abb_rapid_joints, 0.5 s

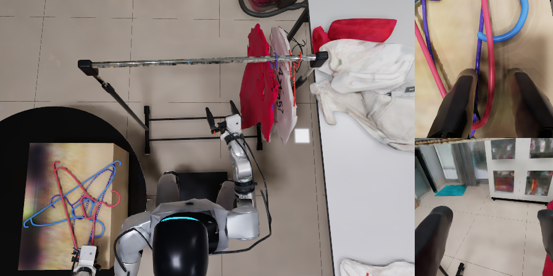R joints -9 -4 0 -23 17 39 6, 366 -107 894, 94 30 -16, 29 -95 -12, 77. L joints 61 25 42 40 -9 -47 -48, -101 366 728, 53 14 -84, -16 -95 -26, 24. Camera 86 -25 1863, 18 -4 -98, -3 -100 3
T_ROB_R: MoveAbsJ [-8.7,-4.4,-0.1,-22.6,16.8,38.9,6.5], vmax, fine, tool0;
T_ROB_R: g_MoveTo 76.6;
T_ROB_L: MoveAbsJ [61.2,24.9,42.1,40.4,-9.1,-47.1,-47.7], vmax, fine, tool0;
T_ROB_L: g_MoveTo 24.1;

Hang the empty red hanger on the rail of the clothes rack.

T_ROB_L: MoveAbsJ [60.7,25.2,41.5,40.5,-8.7,-47.1,-47.5], vmax, fine, tool0;
T_ROB_L: g_MoveTo 0.0;
